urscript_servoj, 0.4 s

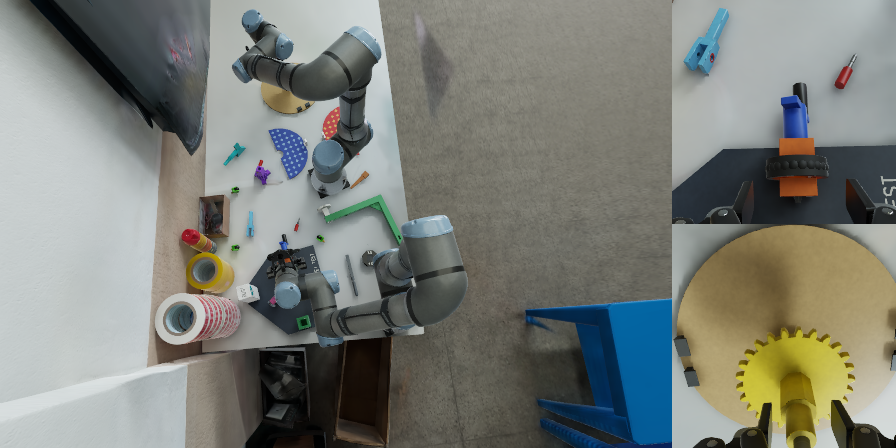R joints -158 -93 -117 -64 76 -70, -15 -788 128, -26 -2 -97, 4 -100 1, 45. L joints -103 -86 -138 -43 61 85, 295 -34 94, -7 -49 -87, -99 15 0, 66. Camera 219 244 1429, -11 -24 -96, -91 42 0
servoj([-2.7489, -1.6266, -2.0459, -1.1228, 1.3234, -1.2145]) # right
rq_move(125) # right
servoj([-1.7963, -1.5067, -2.4114, -0.7509, 1.0567, 1.4825]) # left
rq_move(62) # left

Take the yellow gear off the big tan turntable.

servoj([-2.7556, -1.6432, -2.0682, -1.0854, 1.3236, -1.2116]) # right
